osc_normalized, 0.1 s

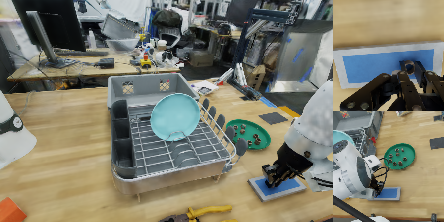R 318 142 32, 2 0 -100, 4 100 0, 19. Camera 125 539 480, 79 -20 -58, -21 -98 5

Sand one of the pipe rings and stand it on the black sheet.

[0.004, -0.056, 0.002, 0.000, 0.000, 0.000, 1.00]
